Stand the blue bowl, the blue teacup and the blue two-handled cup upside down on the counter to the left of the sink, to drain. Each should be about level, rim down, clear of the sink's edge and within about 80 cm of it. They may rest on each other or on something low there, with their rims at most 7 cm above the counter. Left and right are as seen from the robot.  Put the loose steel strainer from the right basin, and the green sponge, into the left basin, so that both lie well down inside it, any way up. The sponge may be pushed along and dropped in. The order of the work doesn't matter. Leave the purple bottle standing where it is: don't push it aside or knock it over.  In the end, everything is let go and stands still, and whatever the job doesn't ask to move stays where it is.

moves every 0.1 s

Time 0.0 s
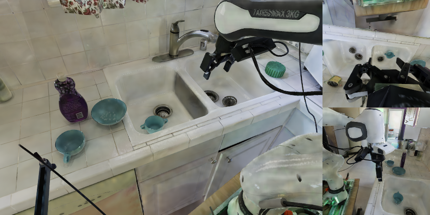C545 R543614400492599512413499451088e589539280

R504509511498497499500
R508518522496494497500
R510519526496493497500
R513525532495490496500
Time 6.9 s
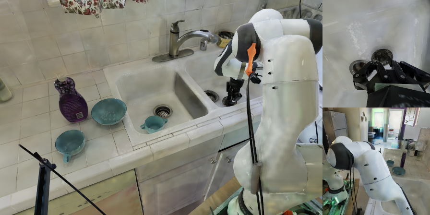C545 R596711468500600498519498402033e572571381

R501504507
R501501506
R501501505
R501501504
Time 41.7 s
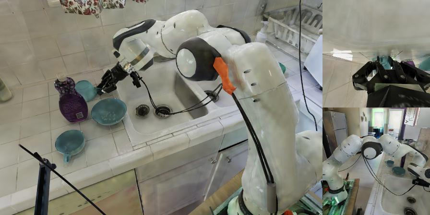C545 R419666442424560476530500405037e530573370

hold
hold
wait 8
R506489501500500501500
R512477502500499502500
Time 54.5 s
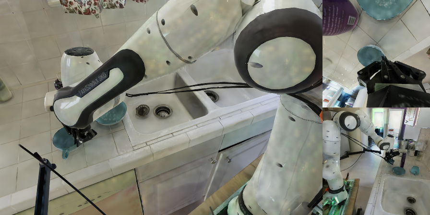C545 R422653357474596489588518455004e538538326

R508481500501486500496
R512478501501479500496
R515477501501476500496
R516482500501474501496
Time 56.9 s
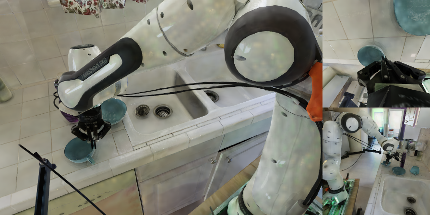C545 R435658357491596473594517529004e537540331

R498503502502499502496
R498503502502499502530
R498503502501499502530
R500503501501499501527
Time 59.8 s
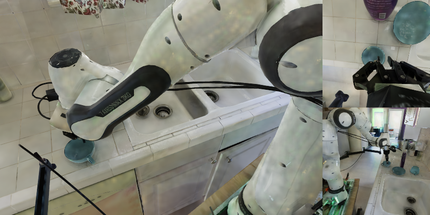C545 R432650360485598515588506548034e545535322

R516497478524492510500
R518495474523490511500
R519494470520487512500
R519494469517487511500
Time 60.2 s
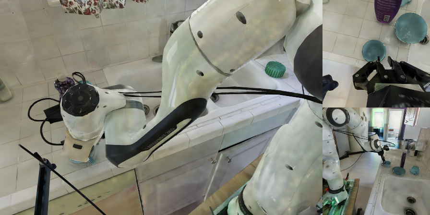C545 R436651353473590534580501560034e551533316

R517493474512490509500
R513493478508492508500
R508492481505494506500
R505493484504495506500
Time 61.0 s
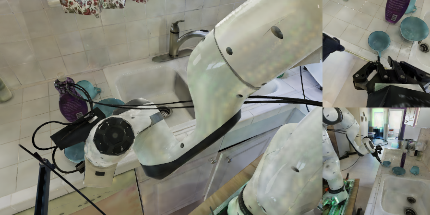C545 R441651342462584539569498573034e558531310

R500494490502498505500
R500493490501498505500
R499493493501499504500
R499493497500501504500
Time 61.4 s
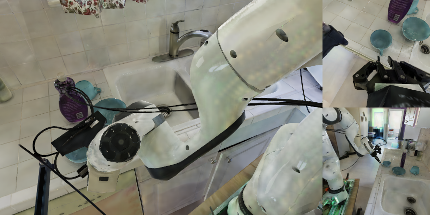C545 R442652339459583539566498575034e559531309

R498492499500501503500
R497493499500502503500
R497493499500502503500
R497493499500502503500
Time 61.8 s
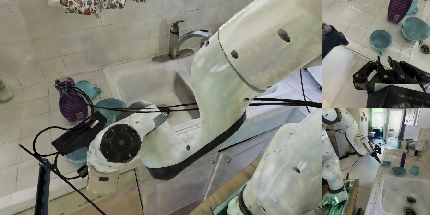C545 R442651339459583539567498575034e560531309

R497493500500501503500
R498495500
R499497500
hold
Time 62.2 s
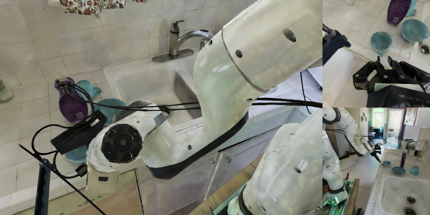C545 R441649339457581539567499574034e560531308

hold
hold
hold
R493513506500501500500
R486523512500502500500
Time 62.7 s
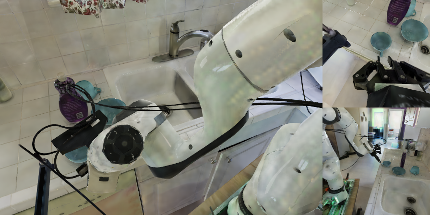C545 R441650340457581540567499574034e560531309

R485523511
R479527510
R475527509
R477522507
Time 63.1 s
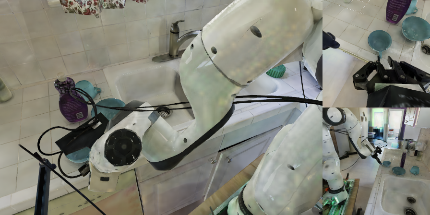C545 R440656343457581541568499573034e554532313

R479519506
R480516506
R483512505
R485509505
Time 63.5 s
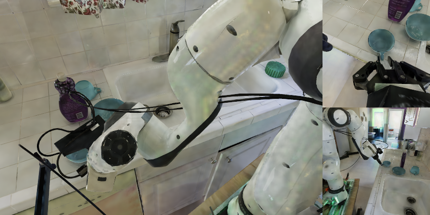C545 R437660344457581539568500573034e549533317

R487507504
R489505504
R490504504
R491504504
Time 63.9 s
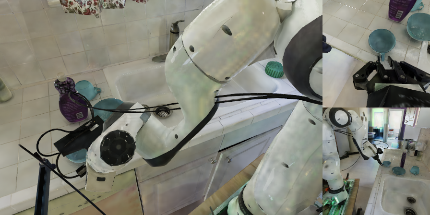C545 R436661344457582539568500573034e548534318

R491504504
R492504503
R494503501501501499466
R496502500500500499466
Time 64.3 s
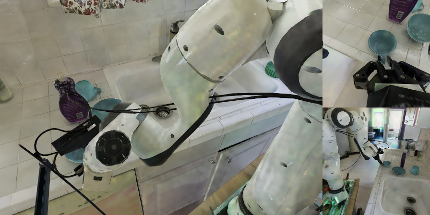C545 R434661346458581540568500573030e546534319

R498501499500500500470
R500499499500500500480
R502499499500500500489
R502499499500500500490
R502499499500500500490
R502499499
R502499499
R502499499
R502499499
R502493500
R502487500
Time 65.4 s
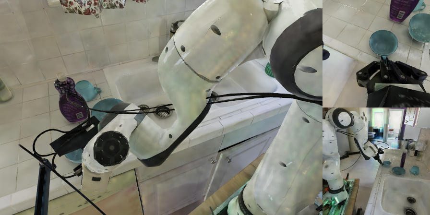C545 R433662345458582540569500573010e545535320

R502481500
R503476500
R504480500
R506487500
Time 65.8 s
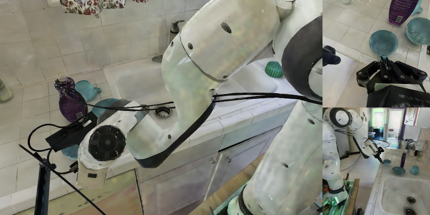C545 R432657345458581540569501572010e548534318

R507493500
R507497500
R506498499
R505497500
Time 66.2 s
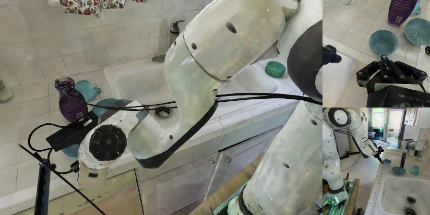C545 R433656345458582540569500572010e549533317

R504497500
R503497500
R501498500
hold
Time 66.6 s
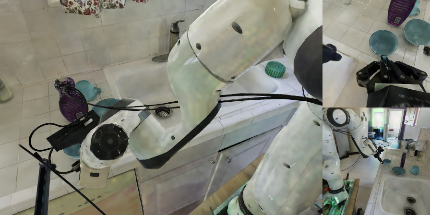C545 R434655345458581540569499573010e550533316

hold
hold
hold
hold
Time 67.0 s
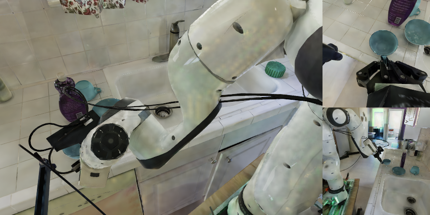C545 R434655345458581540568500573010e550533316

hold
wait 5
R502486504497503503490
R504470508493507506490
R504459513489511509490
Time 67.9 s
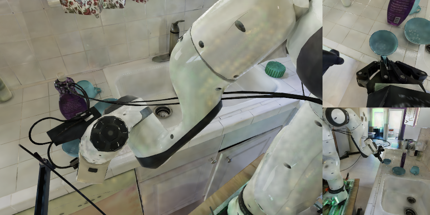C545 R433652346457583536571506570010e552533315

R504452517488514511490
R503456515486516511490
R502464511485517510490
R498473506483516508490
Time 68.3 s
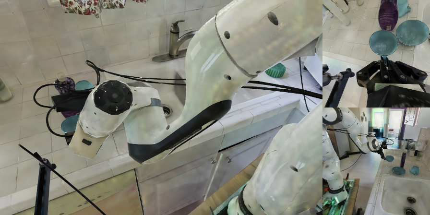C545 R432640352453583531580525554010e559531312

R495480502481516507490
R492486500479515505490
R489488500479515504490
R485490499478514503490
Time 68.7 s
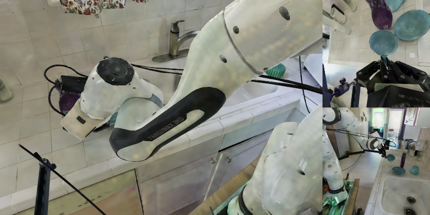C545 R431634354451584521585542533010e561531312

R483491498478513502490
R480495496476512500490
R477498494476511500490
R474500493475510500490
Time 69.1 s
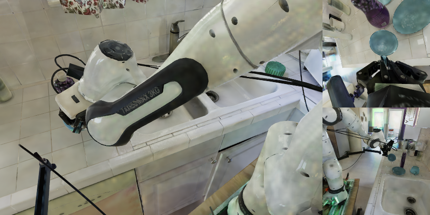C545 R428632355449585510586550512010e560531314

R472501492475509500490
R471501491474508500490
R470501490473508501490
R469501489473508501490
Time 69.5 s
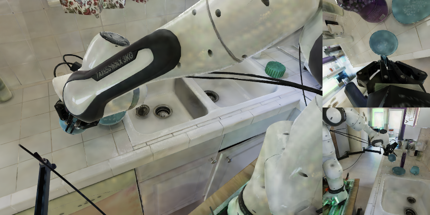C545 R422631355445583494583553485010e555532316

R468501488473507502490
R467501487473506502490
R466502487473506503490
R465502487473506504490
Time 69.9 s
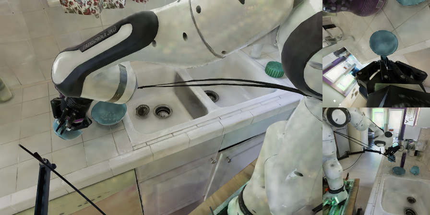C545 R416631353441578480579551465010e550533319

R465502487473506504490
R465503487473505505490
R464502487473505505490
R463503485473505506490
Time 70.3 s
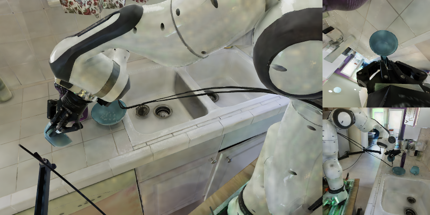C545 R408631351433567468571544445010e543536322

R462503484473505506490
R460503482473505507490
R459503481473505508490
R457503479473505509490
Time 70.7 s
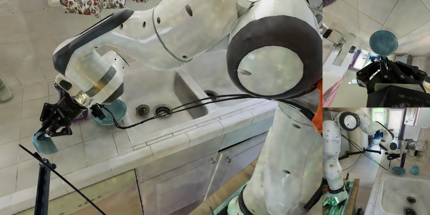C545 R398632348424550459561531427010e535540325

R456504478473505509490
R453505476473505509490
R451505474473505510490
R449505472474505510490
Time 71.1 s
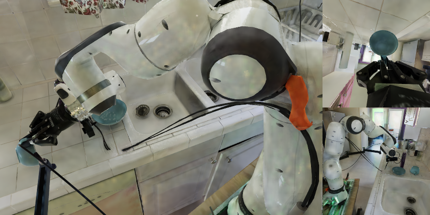C545 R389634344417535456552518416010e528544328

R448505471476505510490
R452504473479504509490
R456503475482503509490
R468507482488501507490
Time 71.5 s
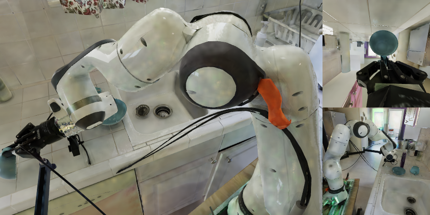C545 R376637337411518458543503410010e519551331

R478511488493499505490
R486512492495498504490
R489511493496497504490
R501510498497497503490
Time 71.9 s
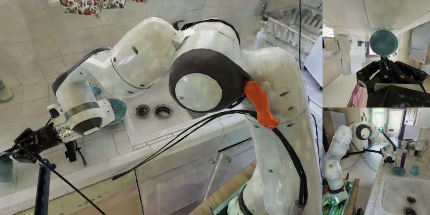C545 R373640336410516458542501409010e516554332

R512513503498497501490
R521519506500497498490
R528524506501497495490
R532529505503496491490
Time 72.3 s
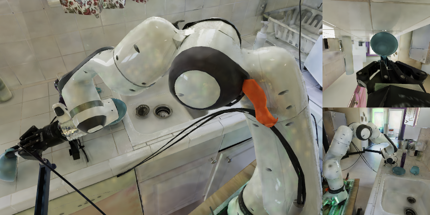C545 R375641340410515459541500409011e517554334

R535533503505496488490
R535538503507496484490
R535544503508497480490
R534549503508498477490
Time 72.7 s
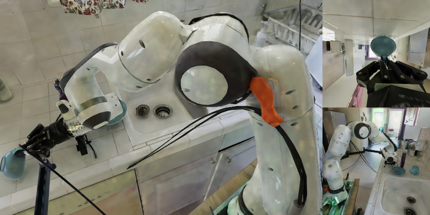C545 R381644342412525459543502410011e519552333

R532552503508498477490
R527548499506498480490
R522546496506498482490
R517540492504498484490
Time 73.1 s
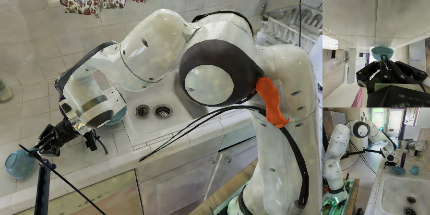C545 R387653346417540463542503409011e520550332

R514535489504497485490
R510527487502497488490
R508524487501497489490
R507523488501497489490
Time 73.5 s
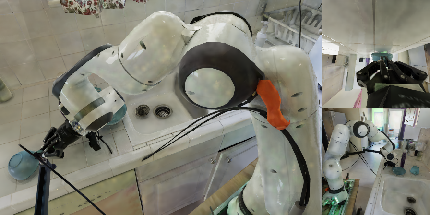C545 R389657347420549465542503409011e520550331

R506523488501497488490
R505523489502497488490
R504521489502497490490
R504521488501497492490
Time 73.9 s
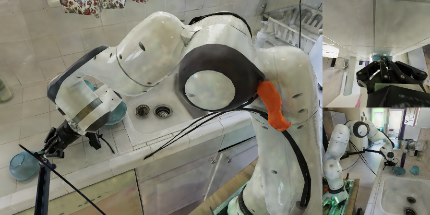C545 R390659347423555466542503409011e520550330

R504519487500497493490
R503518487499497494490
R503518487499497494490
R503518487499497494527
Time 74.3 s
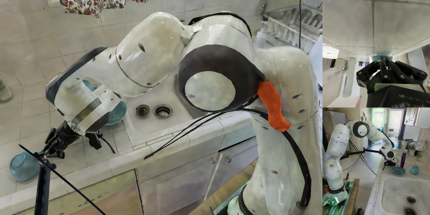C545 R390660346425556466543502410011e519551329

R502517488499497495527
R502515490499498496525
R500507494499499498516
R497497500499500500507
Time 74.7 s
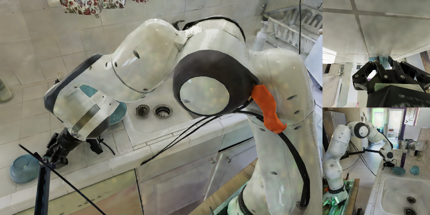C545 R392666343428560464545499411037e517552329

R496492503
R496492503
R497493501
R498495500
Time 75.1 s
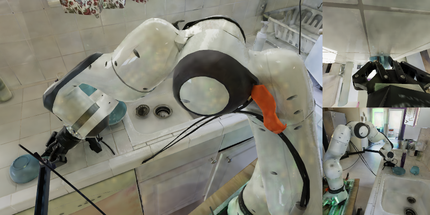C545 R391664344428559464544500410037e517552329

R500496499
R501497499
R501498499
R501498499
R501498499
R501498499
R501498499
R501498499
R501499499
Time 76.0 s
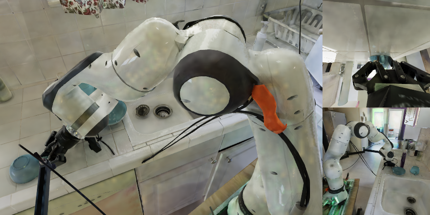C545 R390664344428559464545500411037e518552329

hold
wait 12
R508492503
R515486507
R526474513
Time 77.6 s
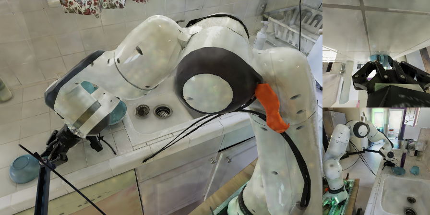C545 R392662345427558464544499410037e520550329

R534465517
R541462519506498497500
R545463520511497493500
R547470519515496490500
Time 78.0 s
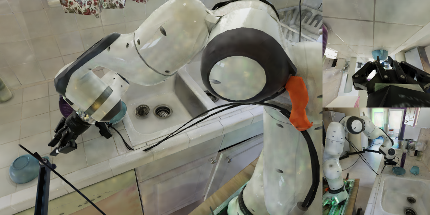C545 R403652351430562465546503411037e529543328

R547476520518496489500
R539484518517497490500
R538490520518497491500
R538493523519497490500
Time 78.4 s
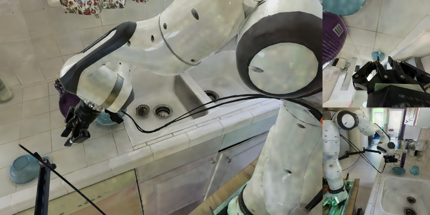C545 R415647356438573472551511415037e540537324

R532495521517498492500
R533494523518498492500
R534493525519498492500
R529493523517498493500
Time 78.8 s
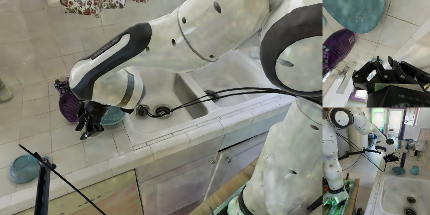C545 R425646362445581481555519419037e546535322

R531493524518498494500
R532493526519497494500
R529494524518497495500
R530494526518497495500
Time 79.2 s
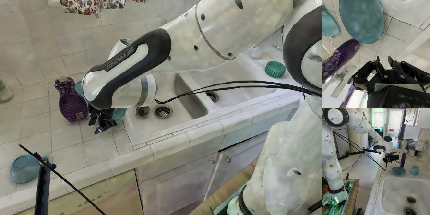C545 R436646369453588494561527425037e553533320

R532494529519496496500
R529494528518497496500
R531495530518496497500
R529495529518496497500
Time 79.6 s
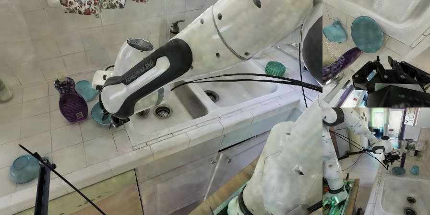C545 R447648376460591506566534433037e558532318

R526495528517496498500
R517493521513497499500
R511493518511497500500
R506492516511497500500
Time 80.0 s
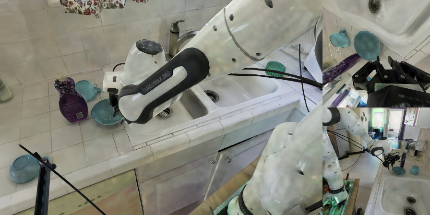C545 R455649381463592514570537439037e562531317

R504493516510497501500
R502493514509497501500
R500493512508497502500
R498492511508497502500
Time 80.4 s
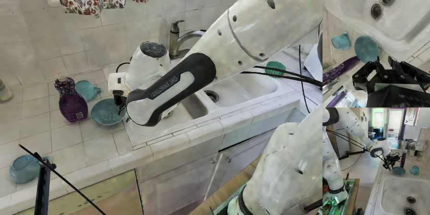C545 R460650385465592519572540444037e563531317

R497492511508498502500
R497491510508498502500
R497491510507498502500
R494491508506498502500
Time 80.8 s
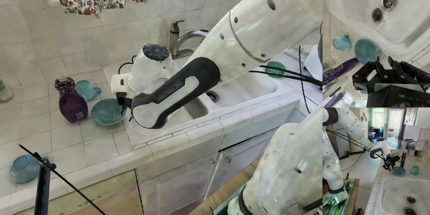C545 R462650387466591523574541447037e563531316

R492490506505499502500
R490489505504499503500
R489489504503499503500
R489489504503499503500
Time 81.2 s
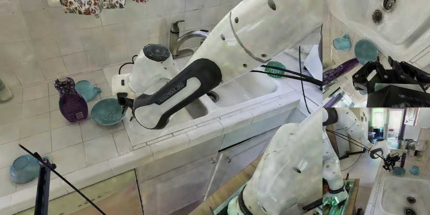C545 R463650387466591524574541447037e564531316

R489489504503499503500
R490491504503499503500
R492493503
R494497502
